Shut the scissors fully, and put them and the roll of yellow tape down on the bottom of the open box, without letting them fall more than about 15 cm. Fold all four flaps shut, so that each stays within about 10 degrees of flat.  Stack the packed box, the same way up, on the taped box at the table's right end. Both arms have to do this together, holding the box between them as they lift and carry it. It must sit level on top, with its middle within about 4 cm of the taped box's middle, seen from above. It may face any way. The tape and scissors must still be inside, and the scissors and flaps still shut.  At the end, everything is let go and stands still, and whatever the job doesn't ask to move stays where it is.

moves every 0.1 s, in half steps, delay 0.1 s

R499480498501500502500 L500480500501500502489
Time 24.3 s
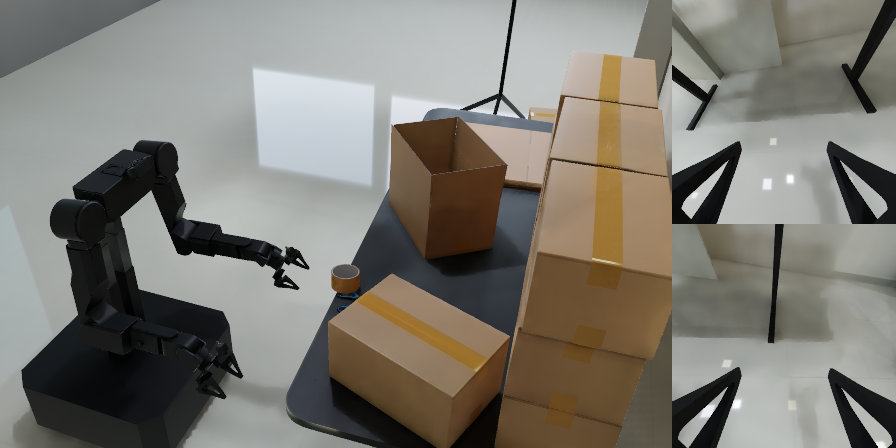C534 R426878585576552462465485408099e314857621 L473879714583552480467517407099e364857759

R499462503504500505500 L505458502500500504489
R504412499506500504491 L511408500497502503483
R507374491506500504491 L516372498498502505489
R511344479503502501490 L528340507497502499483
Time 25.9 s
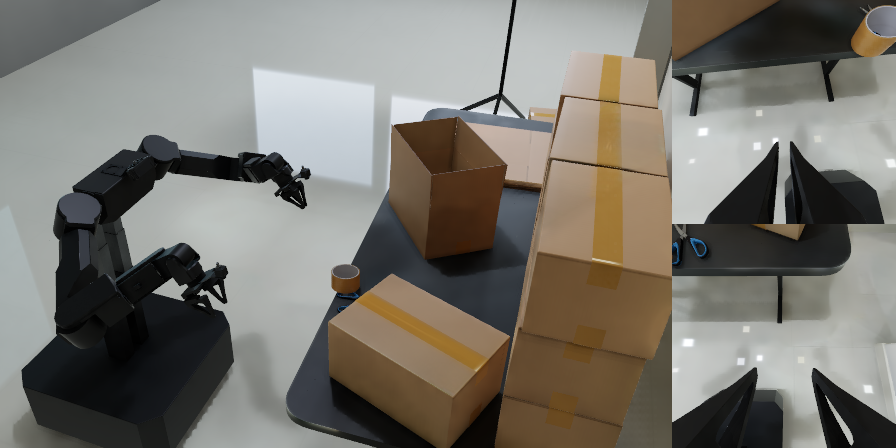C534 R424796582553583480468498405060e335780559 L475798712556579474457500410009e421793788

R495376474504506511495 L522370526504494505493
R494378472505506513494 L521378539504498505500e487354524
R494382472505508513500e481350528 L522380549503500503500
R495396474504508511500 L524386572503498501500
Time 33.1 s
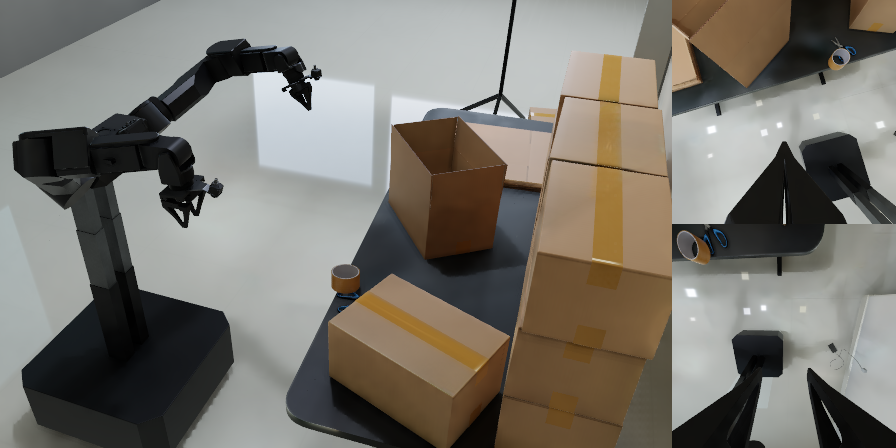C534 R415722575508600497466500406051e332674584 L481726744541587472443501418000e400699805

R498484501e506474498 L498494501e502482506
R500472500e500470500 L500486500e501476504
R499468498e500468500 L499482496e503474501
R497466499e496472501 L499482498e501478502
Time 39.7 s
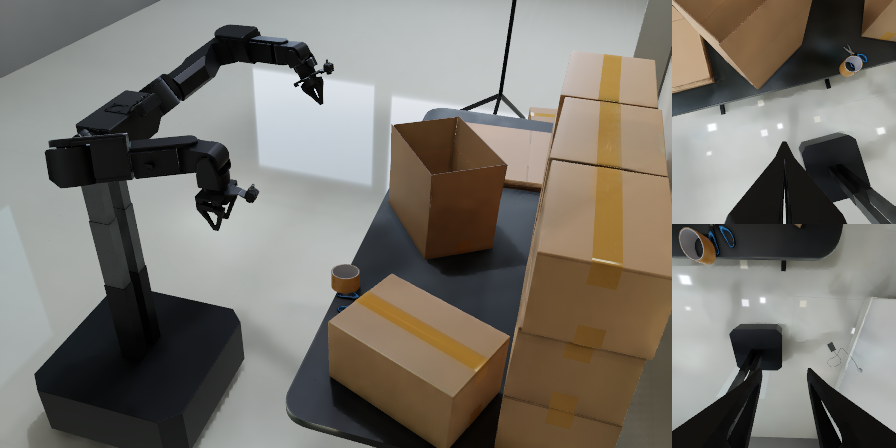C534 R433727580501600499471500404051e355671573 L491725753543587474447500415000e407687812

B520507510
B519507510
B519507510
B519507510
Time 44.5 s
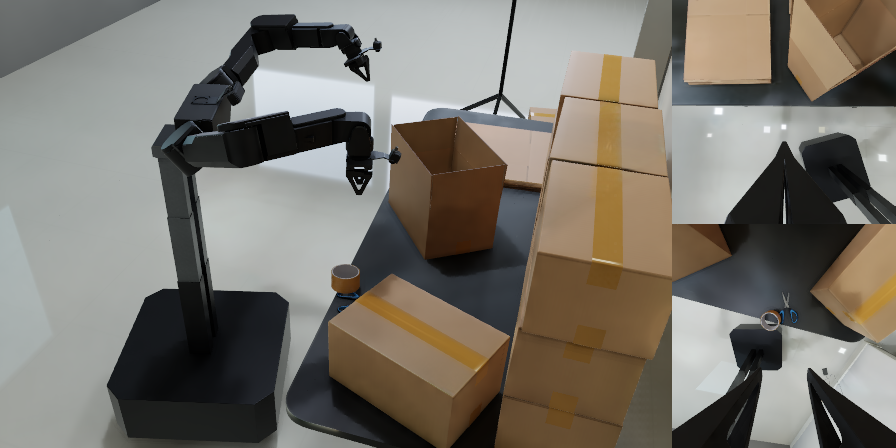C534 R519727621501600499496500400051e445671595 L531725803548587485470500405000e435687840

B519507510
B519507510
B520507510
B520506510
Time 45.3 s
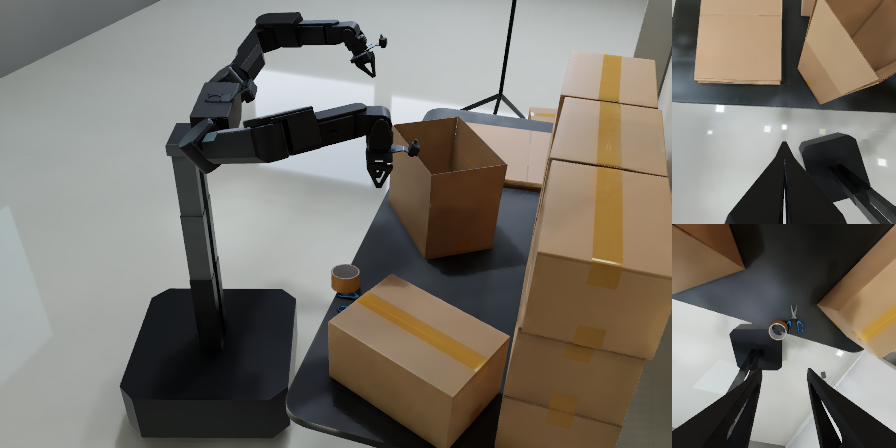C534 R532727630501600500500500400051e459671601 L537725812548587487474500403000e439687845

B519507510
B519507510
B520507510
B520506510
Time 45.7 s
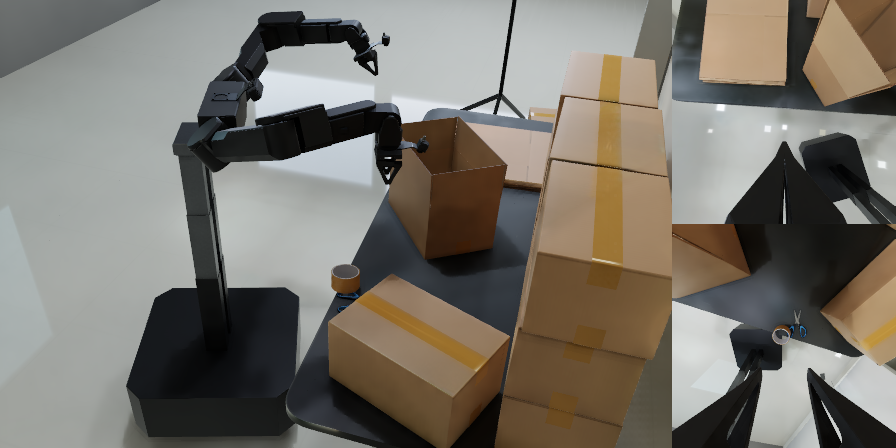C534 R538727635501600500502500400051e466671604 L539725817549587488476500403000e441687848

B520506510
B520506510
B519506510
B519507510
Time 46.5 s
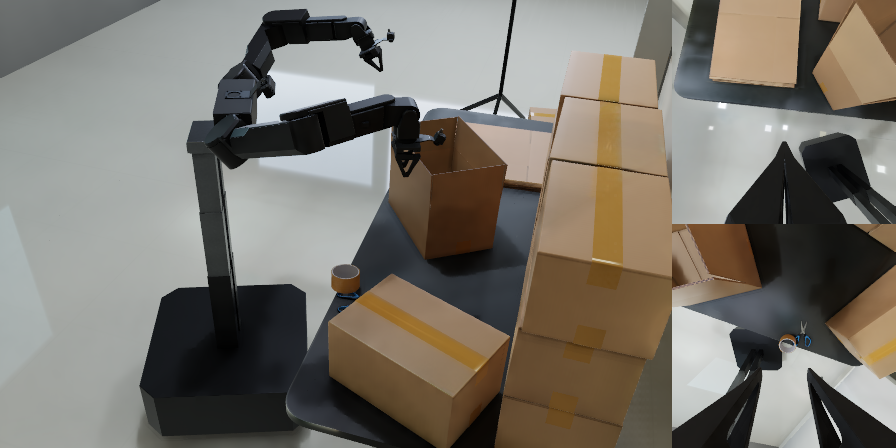C534 R550727645501600500506500400051e479671611 L544725827549587490480500402000e445687853

B520506510
B520506510
B519506510
B519507510
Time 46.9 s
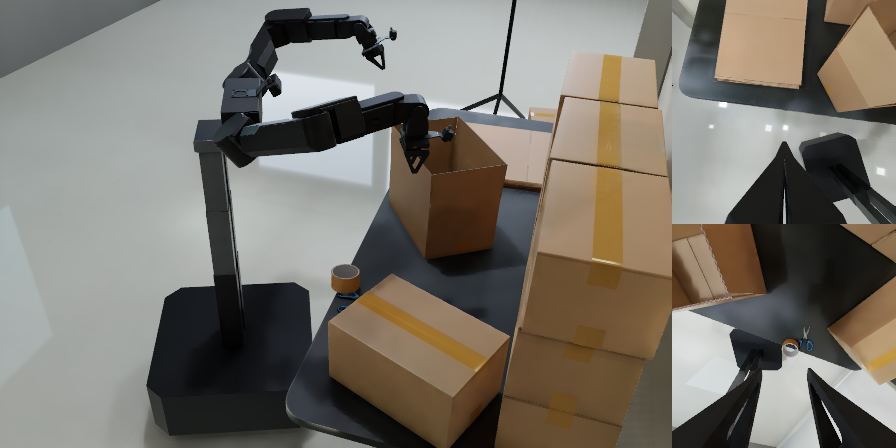C534 R557727650501600500508500400051e486671614 L546725831549587491482500402000e447687856

B519507510
B519507510
B520506510
B520506510
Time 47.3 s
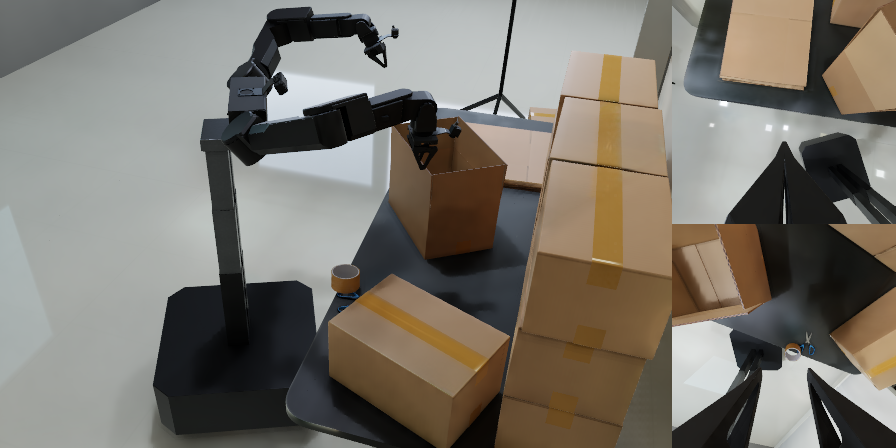C534 R563727655501600500511500401051e494671619 L549725837550587493485500401000e448687859

B520506510
B520506510
B519506510
B519506510
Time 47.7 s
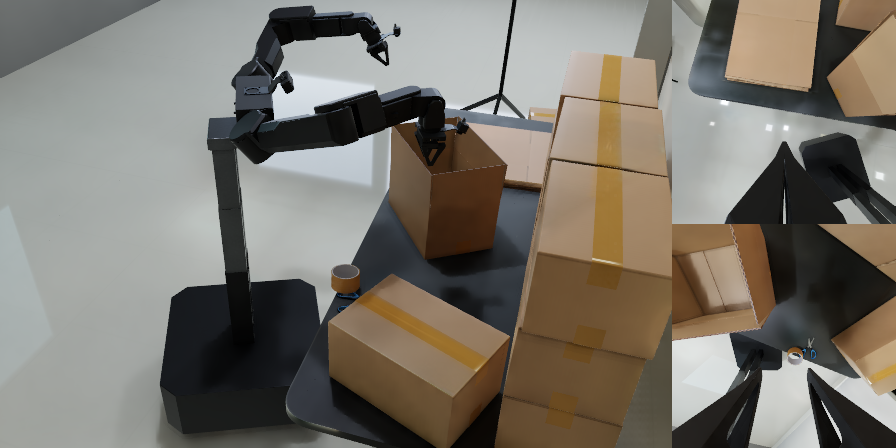C534 R568727660501600500512500401051e500671622 L551725841550587494486500401000e450687861

B519507510
B519507510
B520507510
B520506510
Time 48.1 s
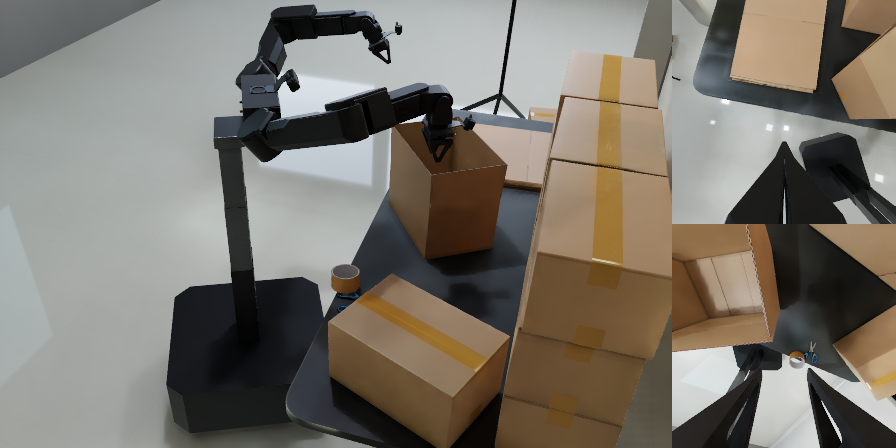C534 R574727665501600500515500401051e506671626 L552725846550587495488500401000e451687864

B520506510
B520506510
B519506510
B515505507
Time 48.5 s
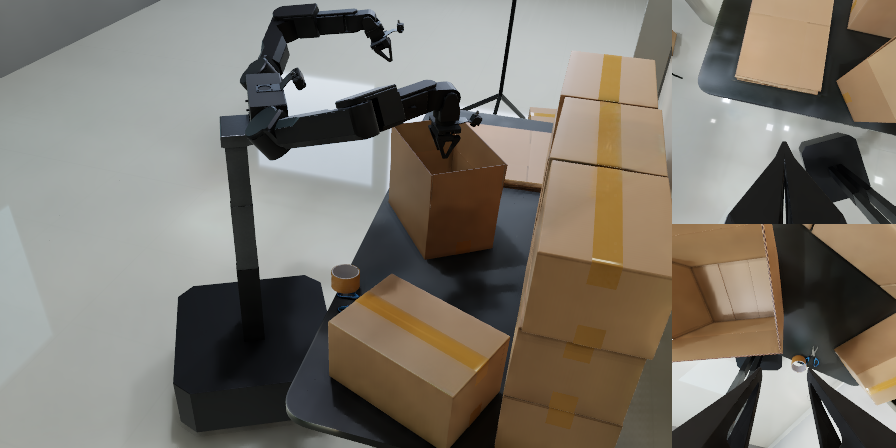C534 R580727671501600500517500401051e513671630 L554725851550587496491500400000e453687867

B510503504
B505502501
hold
hold
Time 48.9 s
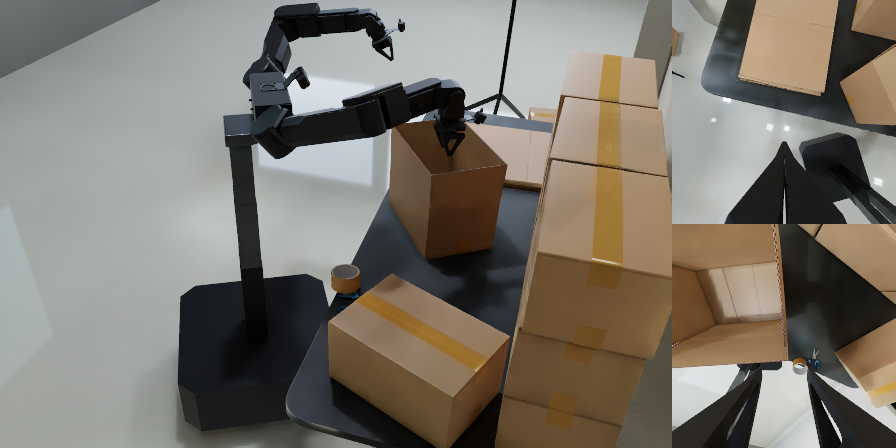C534 R583727674501600500518500402051e516671632 L555725854550587496492500400000e454687869

hold
R494504497507498497500
R491510494512496492500
R476526488521494487500
R465536482525492482500
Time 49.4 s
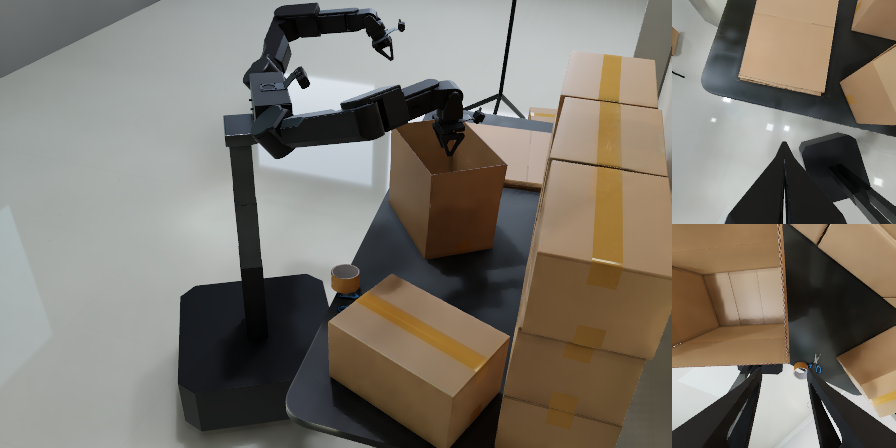C534 R583728674507600505520503402051e514674628 L555725854550587496492500400000e454687869

R449548477525490486500
R441556477524488490500e440580416
R452546485518490493500e454568437
R453546479513494494500
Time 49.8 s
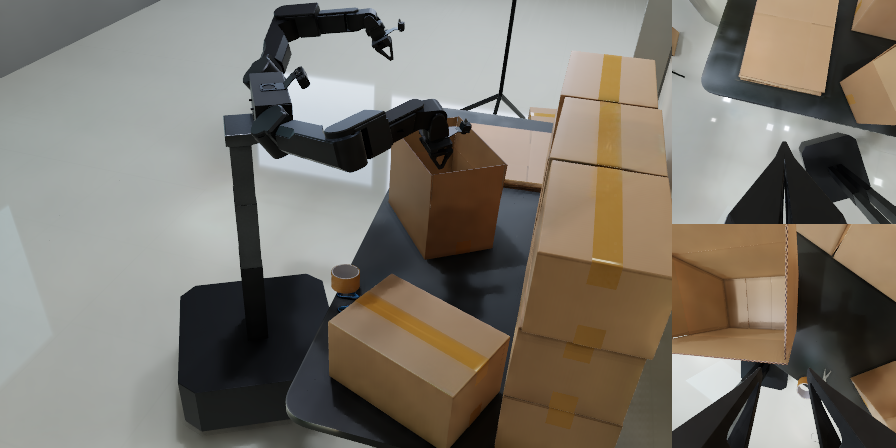C534 R575737670517596522527517405051e504685614 L555725855550587496492500400000e454687869

R453542479510492492500
R444550474511490494500
R457542478508496499500
R459540477502496498500
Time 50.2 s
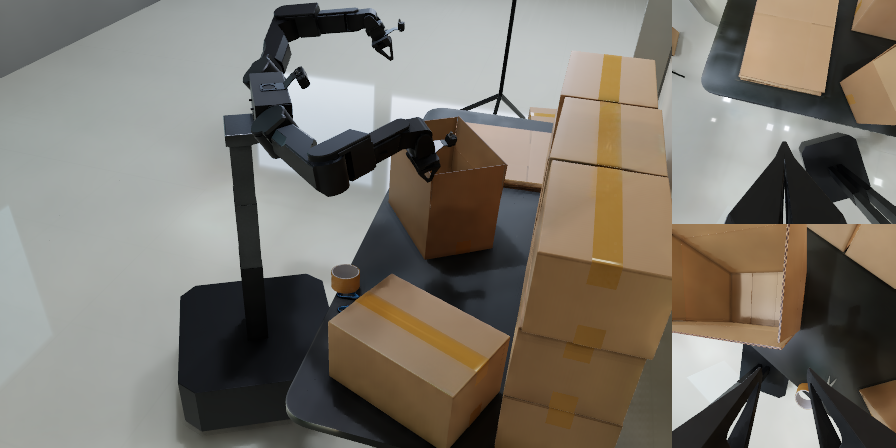C534 R566745665521592532533524409051e493696604 L555725854550587496492500400000e454687869

R456546476499492496500
R441558467502492500500
R456546472
R461542477498496502505
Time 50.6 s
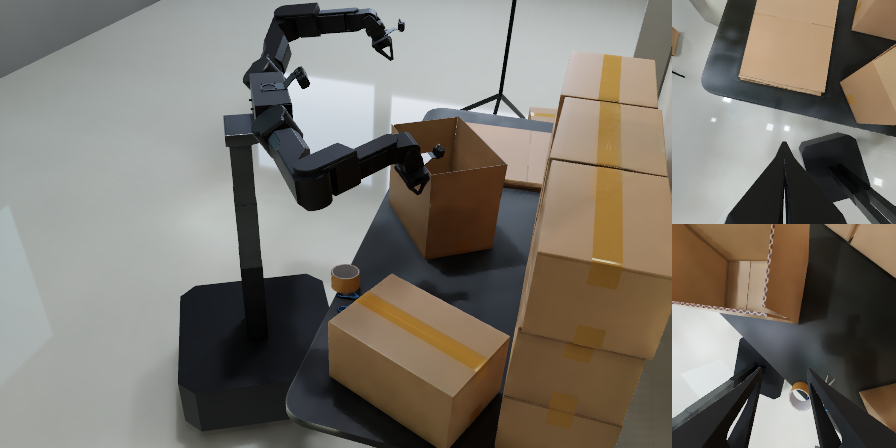C534 R558753660522592533538523410051e484703599 L555725854550587496492500400000e454687869

R458548476492490499505
R442560471493492503500
R456544476
R457540480495494505500
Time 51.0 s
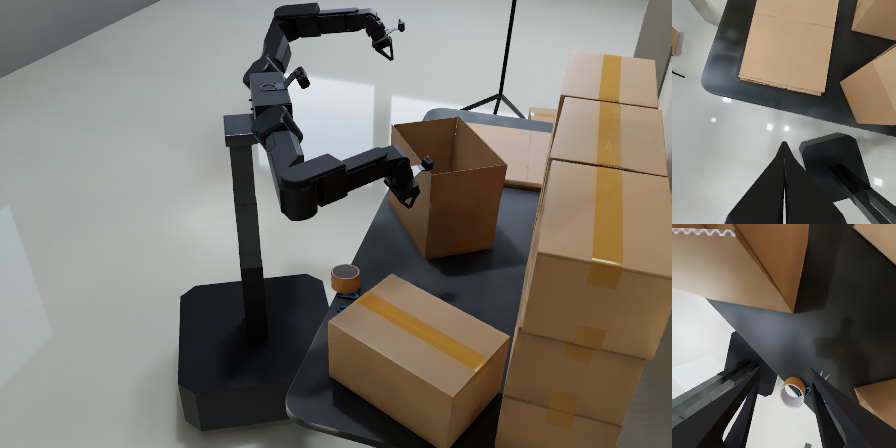C534 R552760656522593530543518412055e477707597 L555725854550587496492500400000e454687869

R454546476489488504500
R440560469489492506500
R457544478493496505500
R456540484493492507500e476498498
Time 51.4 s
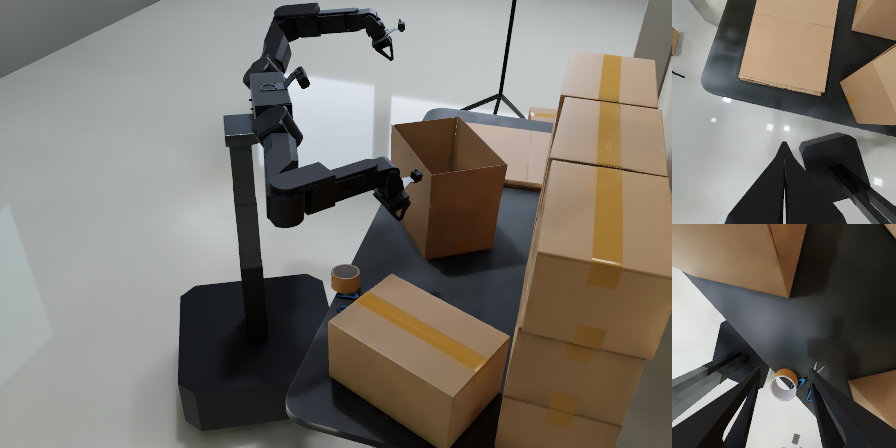C534 R543769650520595524549512413055e470711595 L555725854550587496492500400000e454687869

R451546477486488508500e478492498
R440552469484488509500
R463528479491494505500
R461534481490492508500
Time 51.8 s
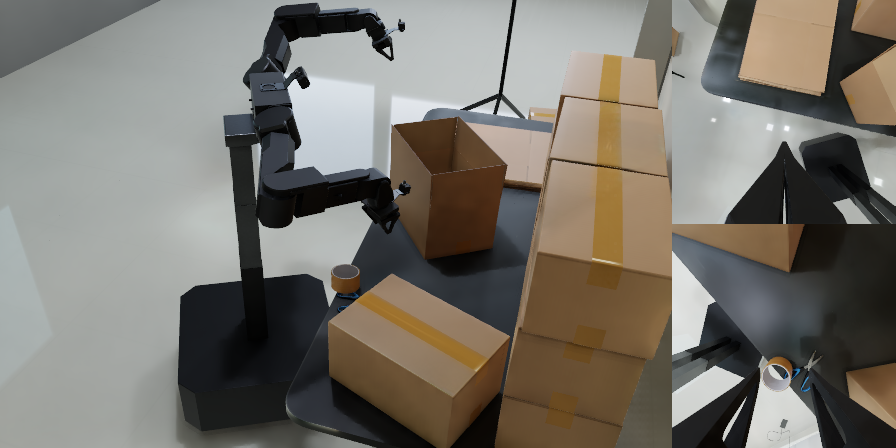C534 R536776646515597517555506417055e466711595 L555725854550587496492500400000e454687869

R452546475484484511500
R442552472483486513500
R450552475483482513500
R455552480483476515500
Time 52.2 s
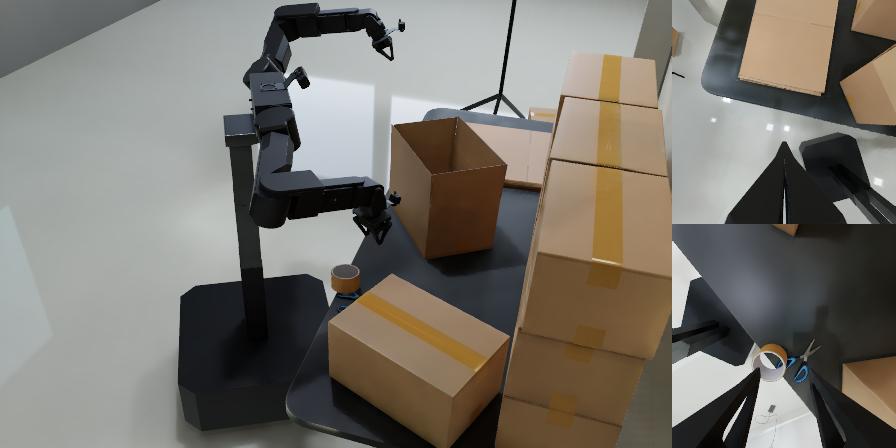C534 R529784641509599506564499423055e464711595 L556725854550587496492500400000e454687869

R471536489490484512500e522484502
R481534491490484512500e534484504
R492534490486476512500
R497528495488480508500
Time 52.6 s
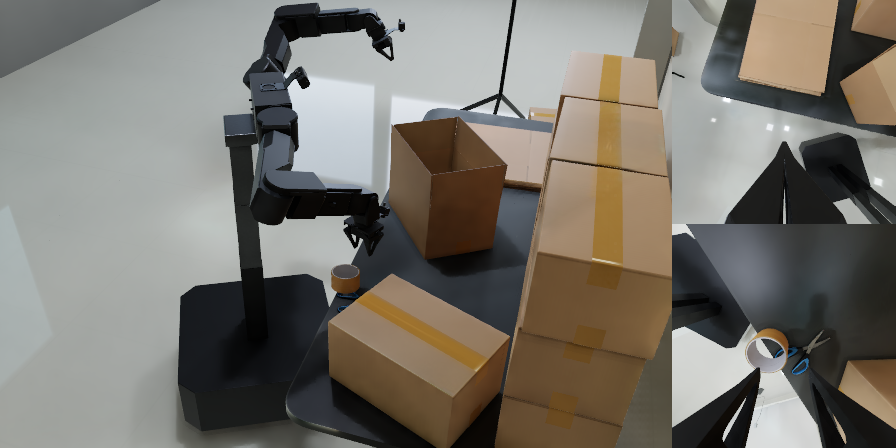C534 R522793638499600497576498435055e468709595 L556725854550587496492500400000e454687869

R495526493490486508500
R491526494492486509500
R495526495492488509500
R495522495493490507500
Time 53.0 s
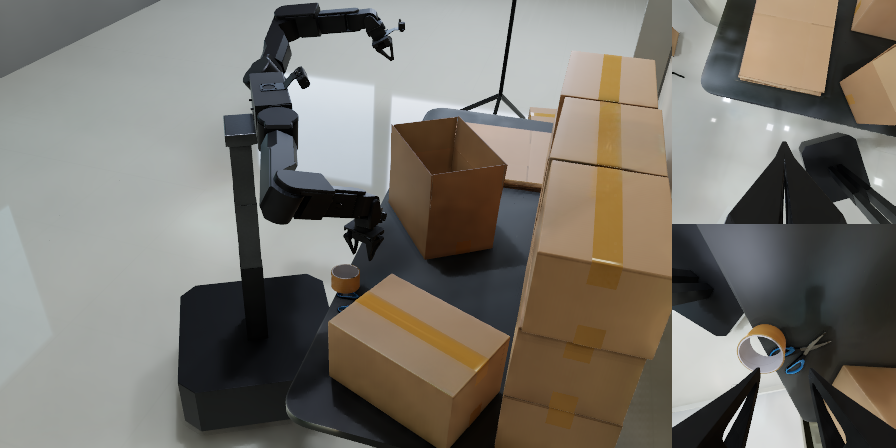C534 R522796637497600491581498442055e473709596 L556725854550587496492500400000e454687869

R493520495493490507500
R492514497497494506500
R496514497497492506500
R497516495495492507500
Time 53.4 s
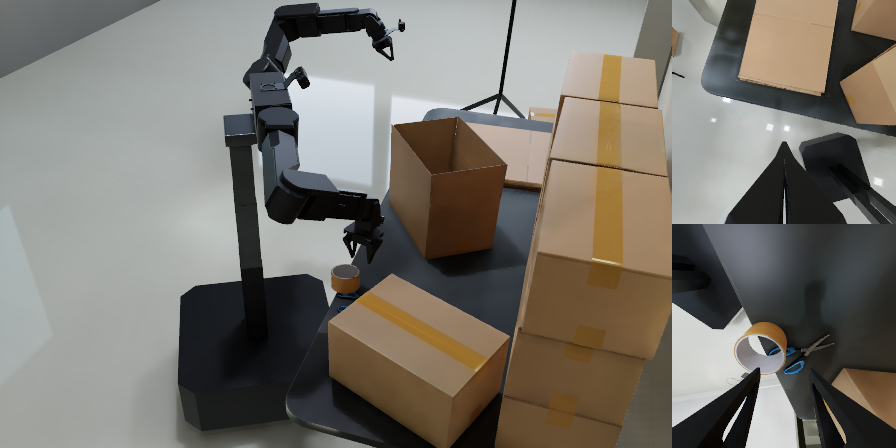C534 R521799637494599488585499447055e476709596 L556725854550587496492500400000e454687869

R496516497495494507500
R496510497495496503500
R497506495
R494506497
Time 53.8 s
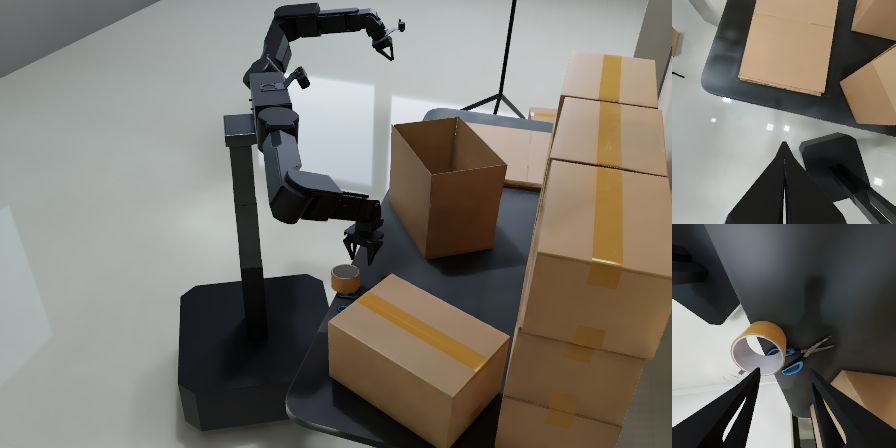C534 R521800637493599486586499449055e478709597 L556725854550587496492500400000e454687869

R496504499
R496504499
hold
hold
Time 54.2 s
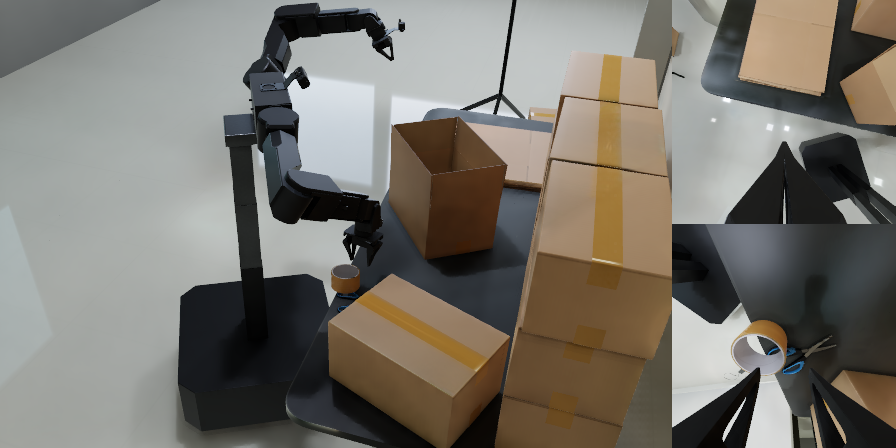C534 R520801637492599486586499450055e478710597 L556725854550587496492500400000e454687869

hold
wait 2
R497510491
R493522483
R489536480
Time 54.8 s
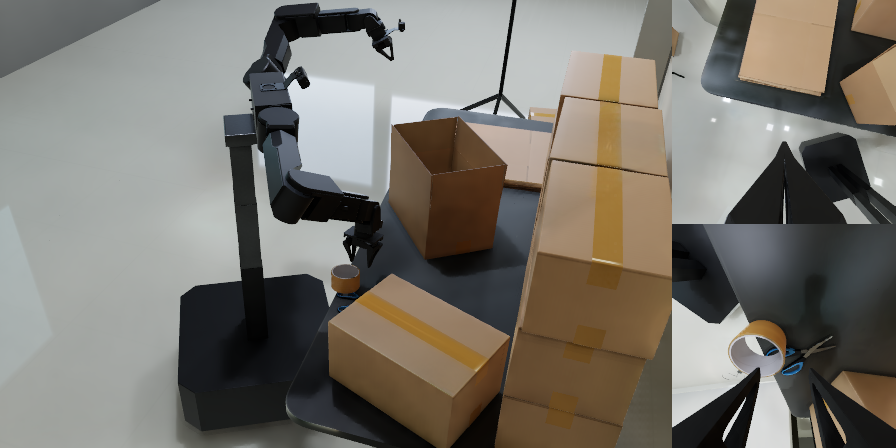C534 R520802636493599485587499450055e479710597 L556725854550587496492500400000e454687869

R491538482
R494534487
R497520491
R499516496
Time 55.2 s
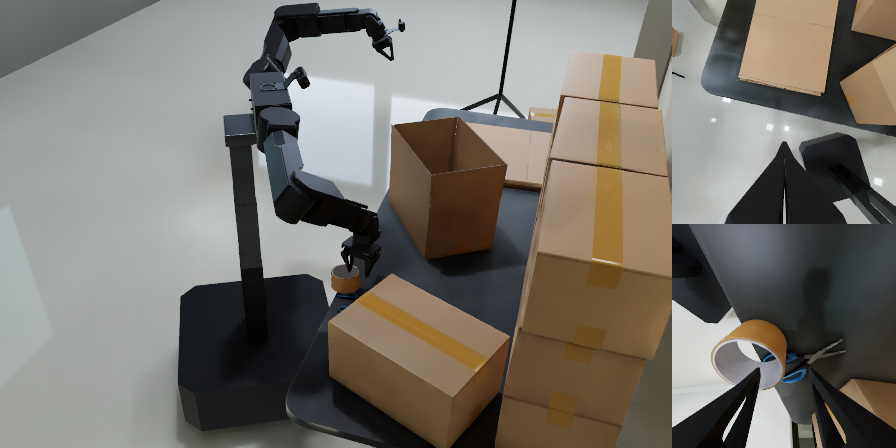C534 R519809633492599485587500450055e482710598 L556725854550587496492500400000e454687869

R500516498
R500518500
R500514500
R498514500
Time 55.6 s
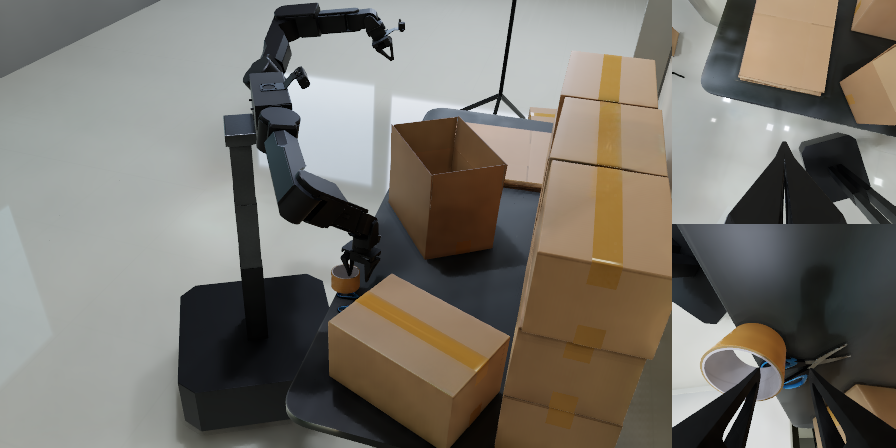C534 R519813632492599485587500450055e484711598 L556725854550587496492500400000e454687869

R500512500
R500510500
R502508498
R500504498500500500460
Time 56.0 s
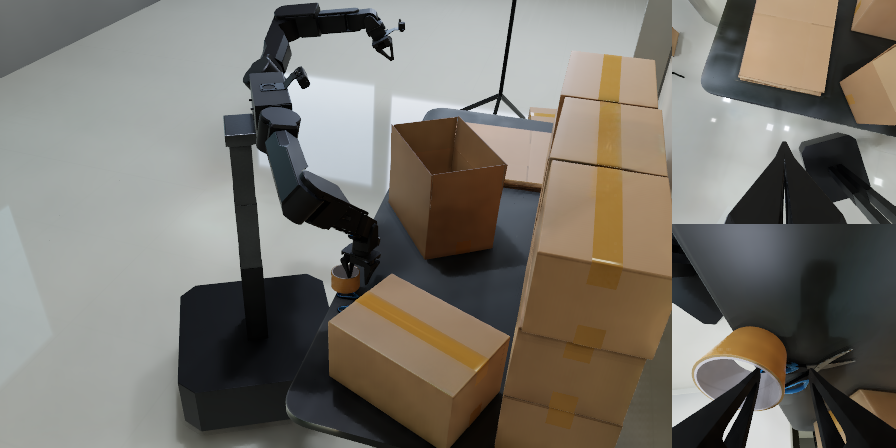C534 R519815632492599485587500450055e486712599 L556725854550587496492500400000e454687869

R500500500500500500460
R502498500500500500460
R500500502502500500481
R502500502502500498493
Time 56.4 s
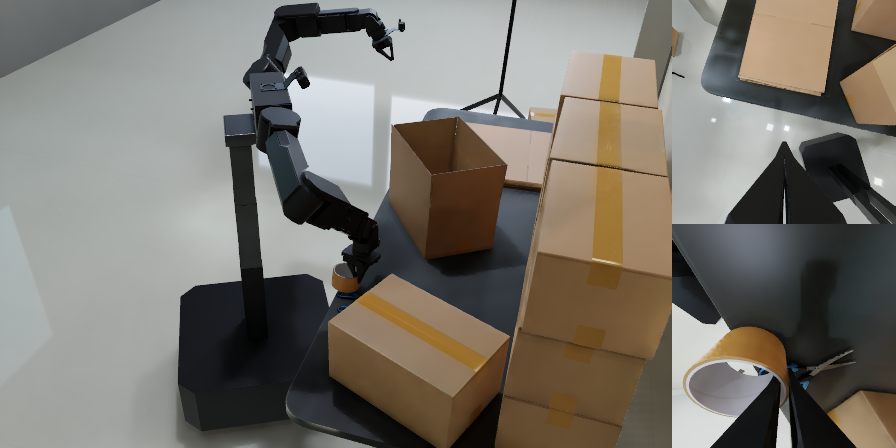C534 R519816632492599485587500450008e487712599 L556725854550587496492500400000e454687869

R500498500500500500493
R498498500500500500493
hold
hold
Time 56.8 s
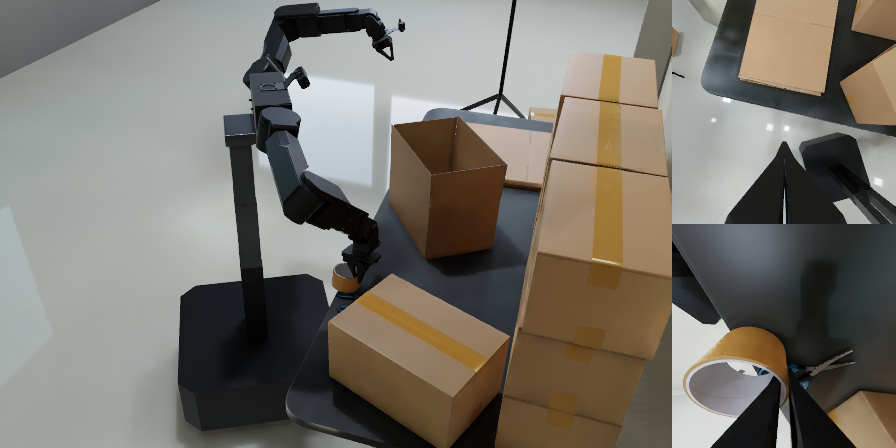C534 R519816632492599485587500450008e486712599 L556725854550587496492500400000e454687869

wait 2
R500484500
R500470500
R505442505503498496493
R513416506505500493493
R530404515511494484493
